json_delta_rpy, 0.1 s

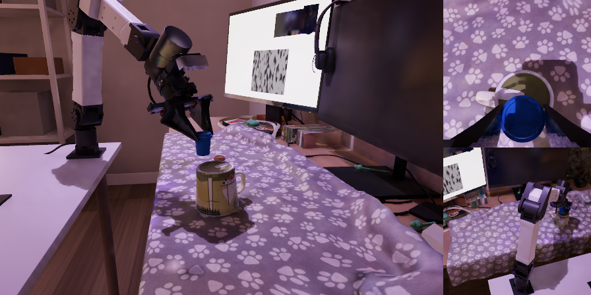R 326 -358 157, 47 -51 -72, -76 -65 -5, 37. Camera 279 -948 295, 14 95 -27, 99 -14 0

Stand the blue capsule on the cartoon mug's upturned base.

{"arm": {"position": {"x": 4.3, "y": -5.3, "z": -3.3}, "grip": 0.27}}
